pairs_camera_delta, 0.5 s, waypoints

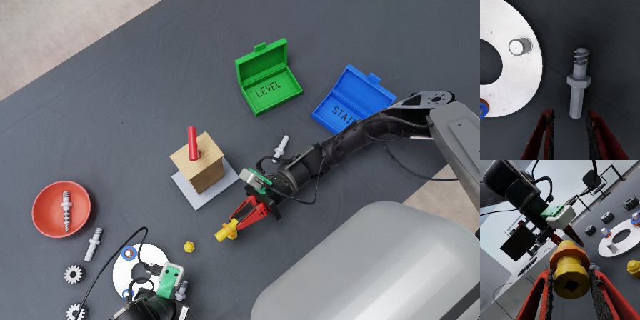R -4 136 785, -78 56 -28, -50 -30 81, 25. L -157 314 793, 4 19 98, 95 30 -10, 28. Camera 919, 0 -28 -96

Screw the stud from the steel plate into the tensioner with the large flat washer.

R: position x=-1 y=+0 z=-2 rotation rx=+0.4 ry=-0.1 rz=+0.2 grip=-19 | L: position x=+13 y=+20 z=+53 rotation rx=-0.5 ry=-0.7 rz=+1.0 grip=-2
